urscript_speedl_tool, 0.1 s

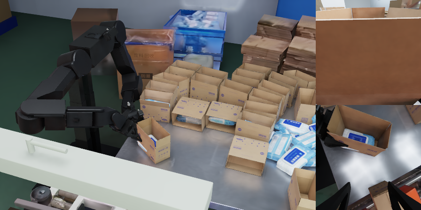R -121 1034 1289, 47 82 33, 73 -15 -66, 59. L -50 1192 1454, 54 18 -82, -84 2 -55, 88. Camera 1253, 0 56 83, 100 0 0

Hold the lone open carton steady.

speedl(in_tool([0.000, 0.000, 0.000, 0.00, 0.00, 0.00]), a=5) # right
rq_move(102) # right
speedl(in_tool([0.108, -0.016, -0.154, 0.01, -0.01, 0.07]), a=5) # left
rq_move(45) # left
